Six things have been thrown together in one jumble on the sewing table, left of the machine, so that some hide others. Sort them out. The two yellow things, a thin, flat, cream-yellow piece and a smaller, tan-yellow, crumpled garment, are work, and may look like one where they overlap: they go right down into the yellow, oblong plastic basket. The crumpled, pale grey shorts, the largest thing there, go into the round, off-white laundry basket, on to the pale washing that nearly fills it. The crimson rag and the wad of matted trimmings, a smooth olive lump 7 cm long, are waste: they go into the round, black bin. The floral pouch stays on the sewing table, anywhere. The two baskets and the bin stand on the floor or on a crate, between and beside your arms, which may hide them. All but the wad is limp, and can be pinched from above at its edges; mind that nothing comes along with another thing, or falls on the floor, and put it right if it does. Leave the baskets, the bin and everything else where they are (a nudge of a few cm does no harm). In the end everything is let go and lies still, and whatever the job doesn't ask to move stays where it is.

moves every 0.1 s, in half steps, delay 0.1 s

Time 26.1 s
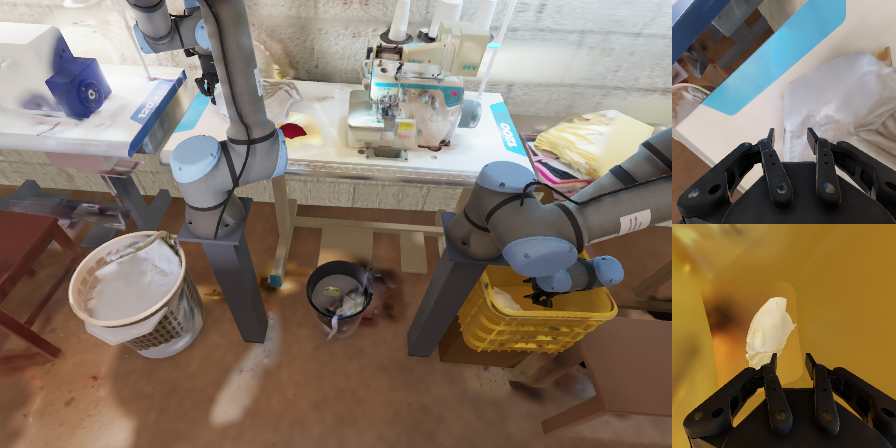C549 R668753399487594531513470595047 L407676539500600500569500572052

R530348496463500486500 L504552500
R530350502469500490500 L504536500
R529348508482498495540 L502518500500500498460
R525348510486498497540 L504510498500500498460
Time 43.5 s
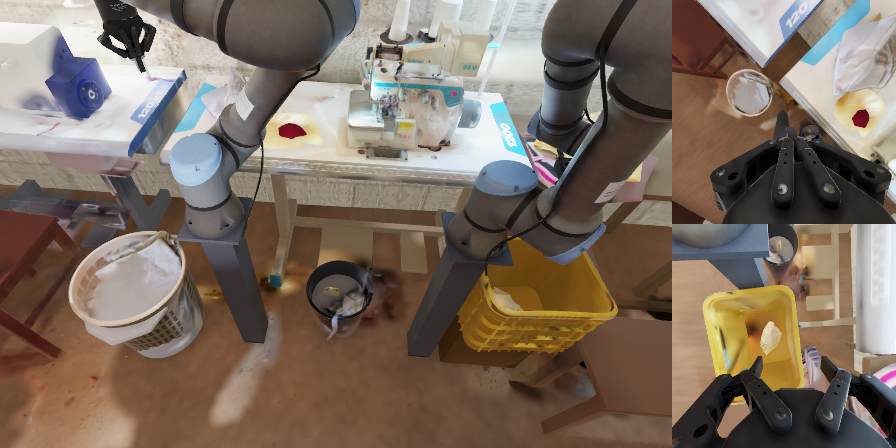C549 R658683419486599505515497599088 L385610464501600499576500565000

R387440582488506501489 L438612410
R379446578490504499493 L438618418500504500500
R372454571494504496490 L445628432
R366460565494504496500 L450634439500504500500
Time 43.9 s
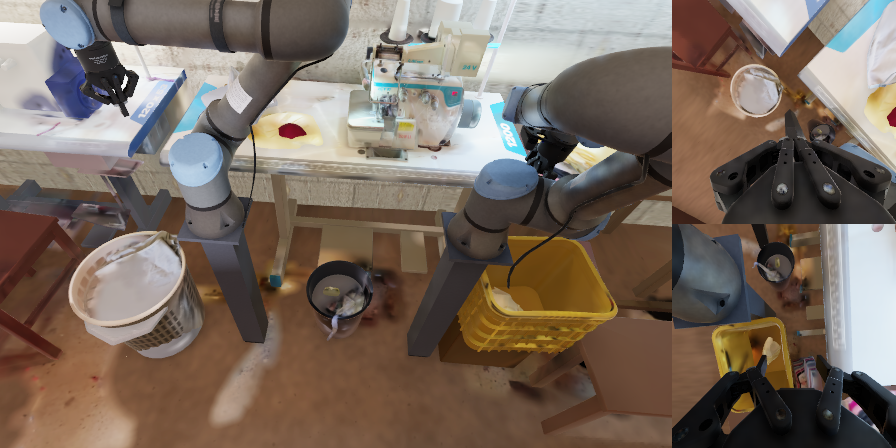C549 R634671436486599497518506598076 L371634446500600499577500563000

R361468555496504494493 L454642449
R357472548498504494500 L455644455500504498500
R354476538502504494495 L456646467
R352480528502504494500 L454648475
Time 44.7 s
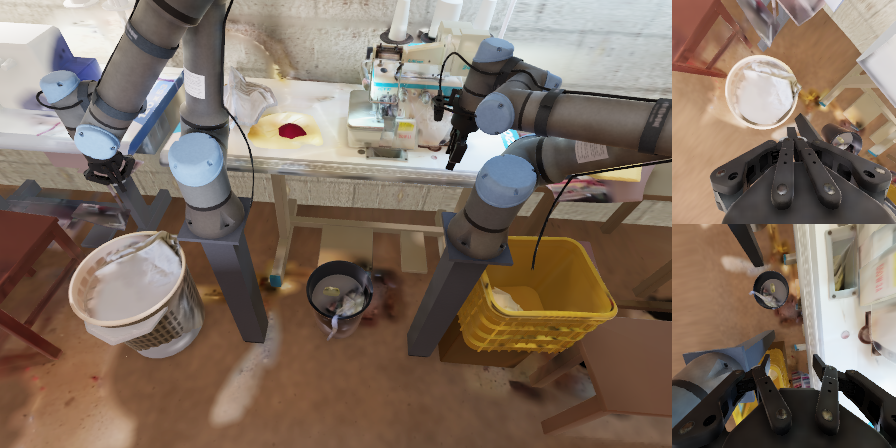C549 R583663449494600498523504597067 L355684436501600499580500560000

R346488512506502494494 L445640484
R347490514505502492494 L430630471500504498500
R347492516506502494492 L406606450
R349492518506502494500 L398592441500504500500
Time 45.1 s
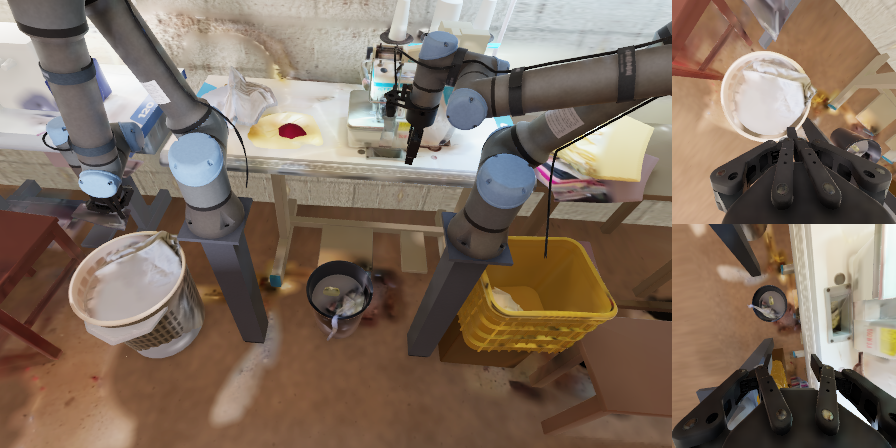C549 R551661452498600502524499597061 L341712431502600499581499558000

R349492524506502494500 L393576435
R350492528506504494500 L400574439
R353494544504504496500 L410570448
R357494554502504496500 L421570453
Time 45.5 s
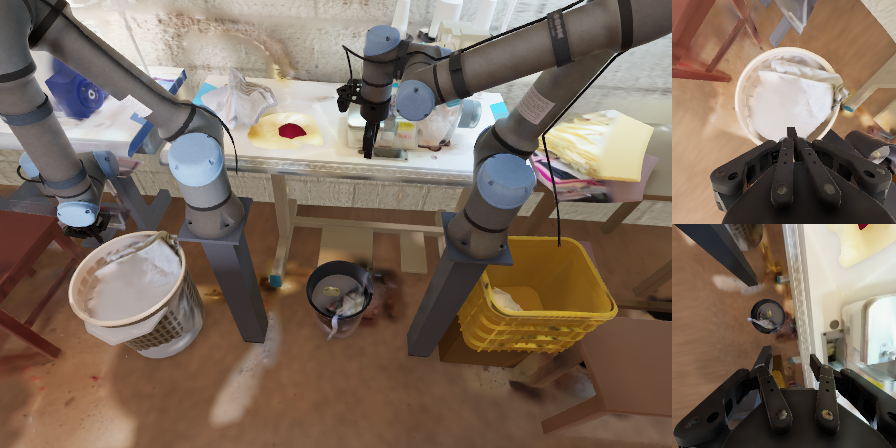C549 R523659457502600505526495596059 L322726420501600499582500557000

R367494575502504496495 L433570460
R378494588500504496495 L441568464500502500500
R391496608500506498494 L456568473
R400498615498506500500 L462566478
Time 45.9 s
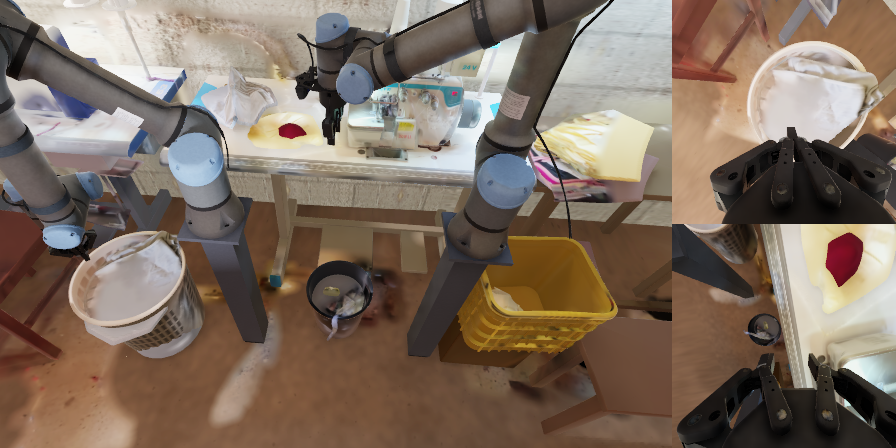C549 R502658470504600505528494596055 L312737414501600499582500557000

R410502622496508502500 L473564486
R414502626496506502500 L475562488
R421504632496506502500 L483558491
R423506633496506502500 L483556491
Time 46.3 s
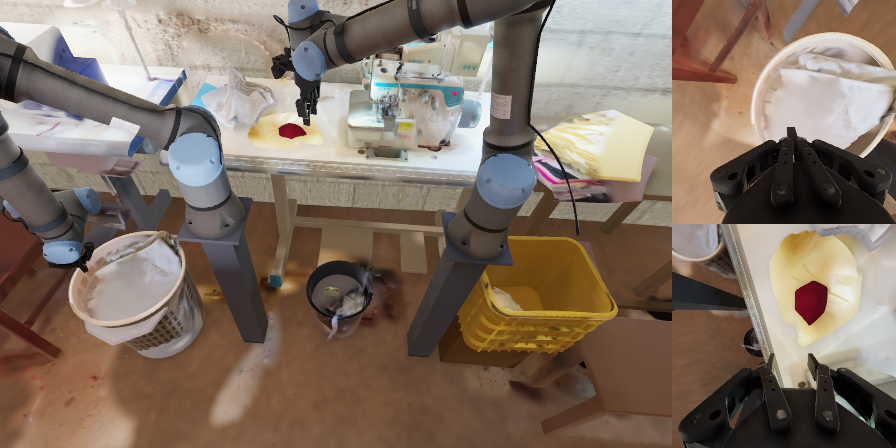C549 R483658496502600503532496595053 L306750411501600499582500557000

R436508621494506504500 L489544493
R443508608494506502500 L492534495
R461506577 L496516496500502500540
R472506556498504500500 L498508498500502500540
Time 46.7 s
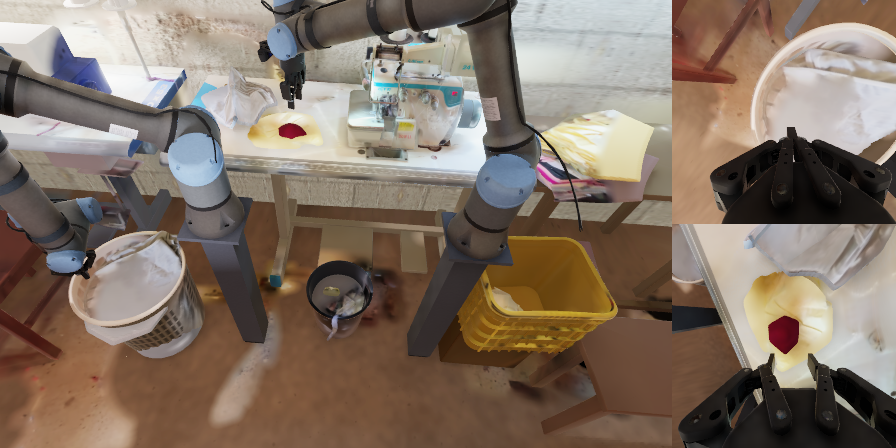C549 R472658516501600500536499593053 L304757410501600499583500556001

R490504525 L500500498500500500540
R497504512 L502500498500498500531
L502500498500498500518
L500500498500500500505
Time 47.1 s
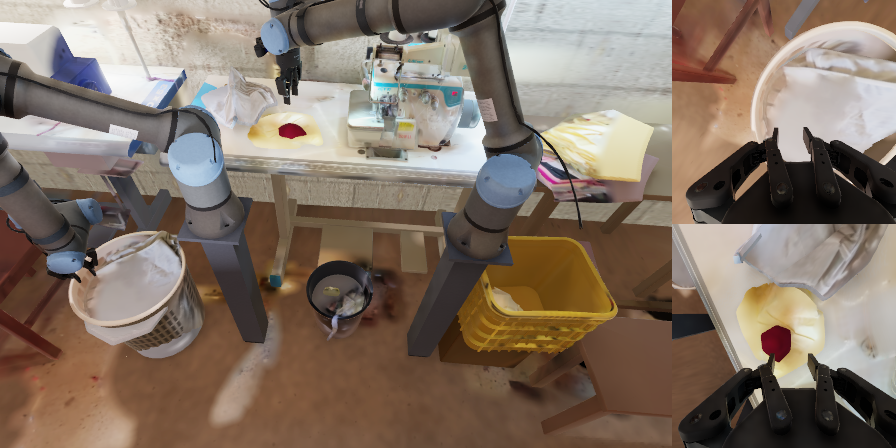C549 R470659519500600500536500593053 L304757410501600499583500556044

hold
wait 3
R500518500 L500480500
R500534500 L500460500
R500566498 L500416500502500502540
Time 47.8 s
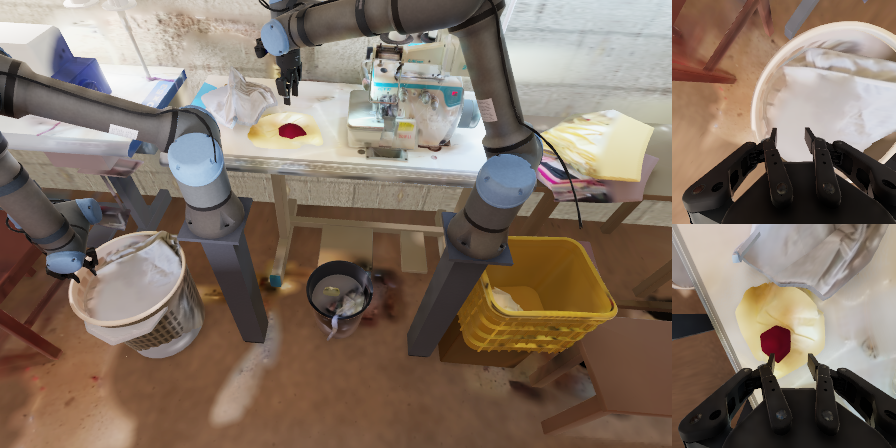C549 R470660519500600500536500593053 L304755410502600499583499556045

R500584496 L498390500502500502540
R502588496 L498372500502500502540
R500576496 L498376500500500502529
R500554498 L498404500500500502515
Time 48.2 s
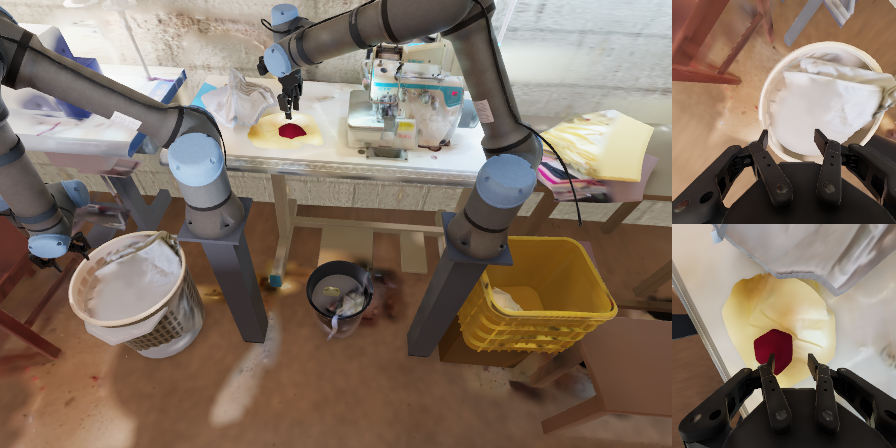C549 R470676519500600500537500593053 L304733410501600500583499556084

R500536498 L498430500
R500516498500498500460 L498468500
R500510498500498500460 L500486500
R502506496500500500460
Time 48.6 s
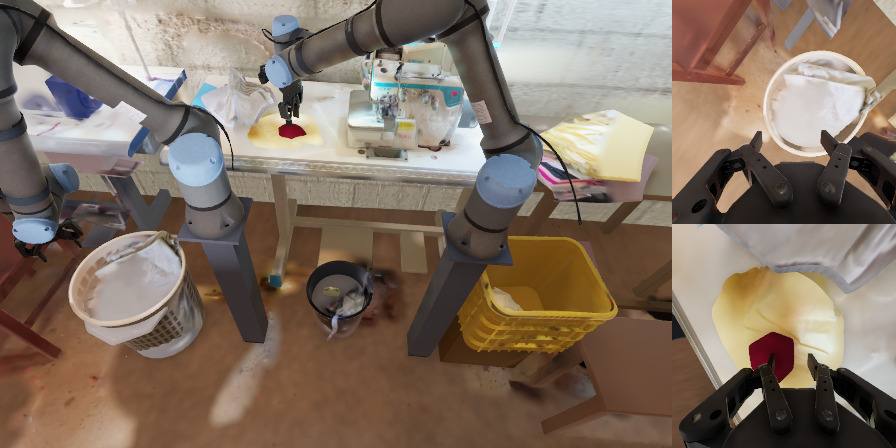C549 R470680519500600500536500593036 L304724410500600500583500556087

R504506496500500500464
R504506496500500498480
R500502498500500500483
R500500498500500500484
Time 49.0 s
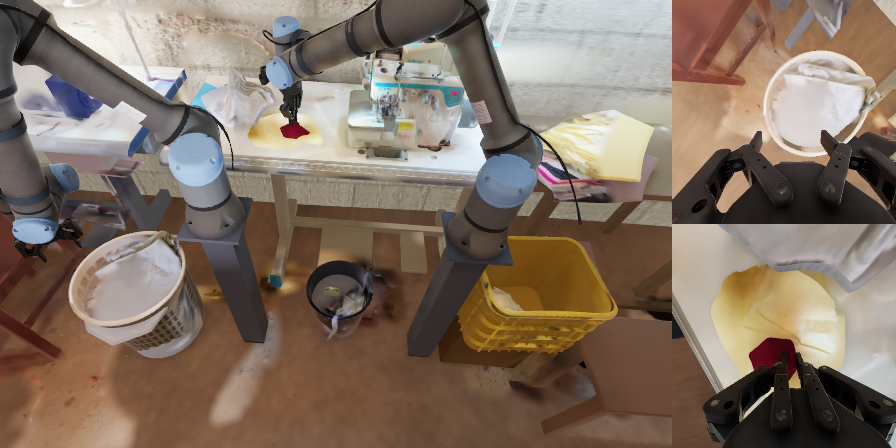C549 R470681519500600500536500593016 L304724410500600500583500556087

R500502498500500500485
R502500498500500498486
R500500498500500500488
R498500500500500500489
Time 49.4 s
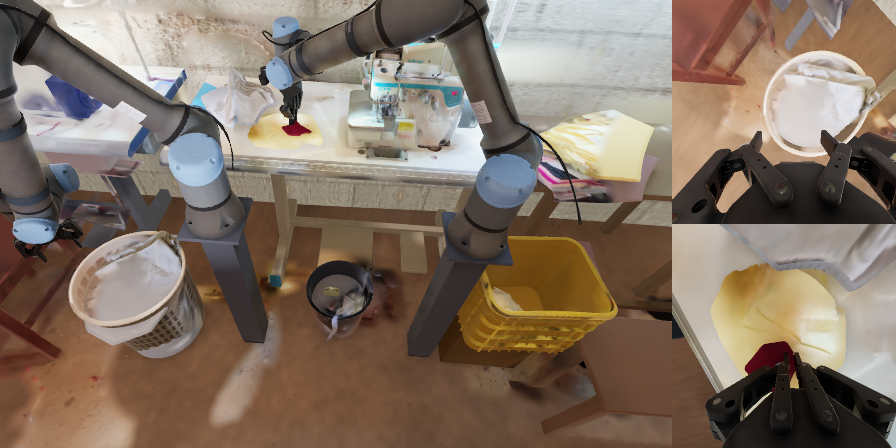C549 R471681519501600500536500593011 L304724410500600500583500556087

R498498500500500500489
hold
hold
hold
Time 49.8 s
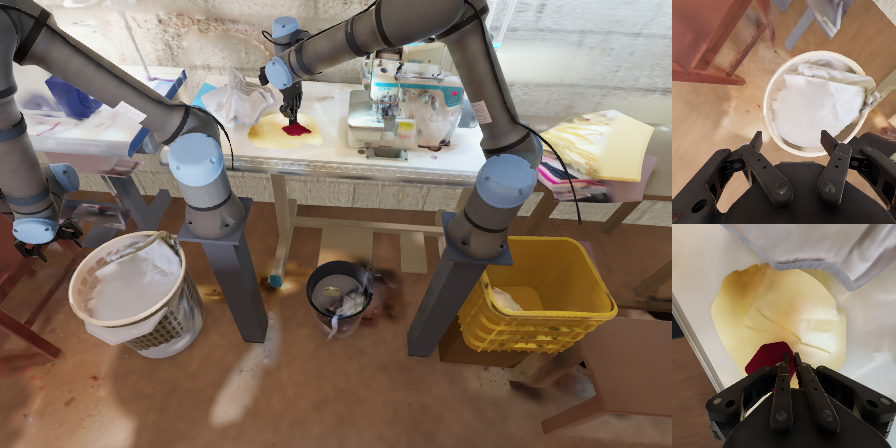C549 R470681519501600500536500593011 L304724410500600500583500556087

R498482502
R498464502
R498426494
R495400488
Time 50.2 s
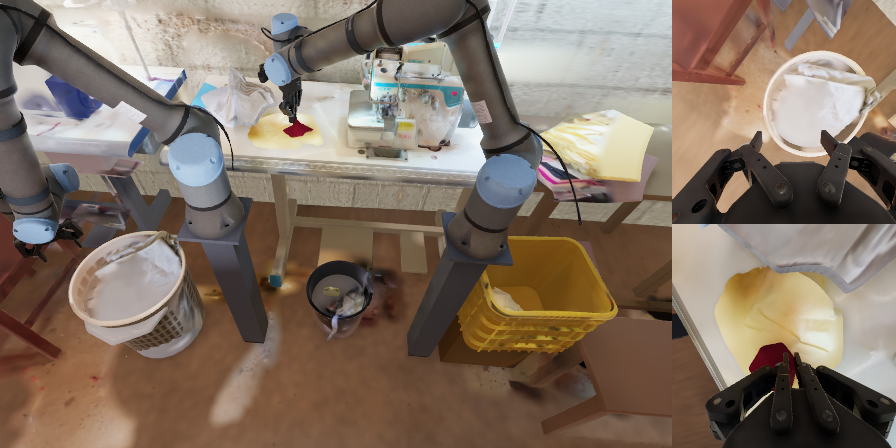C549 R470676519501600500536500593011 L304724410500600500583500556087

R493384480
R491388479
R493412482
R495436488
